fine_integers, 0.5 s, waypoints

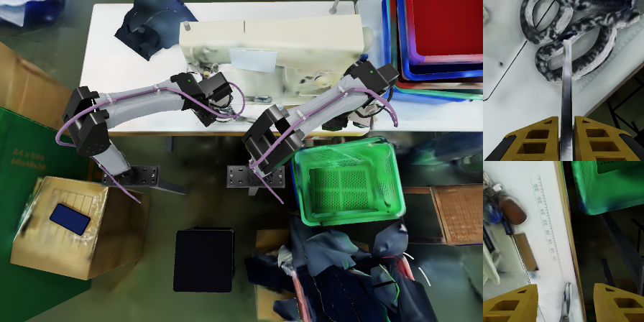R 159 -450 172, 10 1 -100, -98 17 -9, 34. L 211 -62 82, 20 -2 -98, -77 -62 -14, 7. Camera -122 -199 873, 20 2 -98, 1 -100 -2
15881,-44970,17189,-19695,23456,-871,3428,21141,-6247,8228,-27532,13347,-2860,707

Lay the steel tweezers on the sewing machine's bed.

15881,-44970,17189,-19695,23456,-871,3420,24702,-19255,5872,-21848,19627,-3058,0
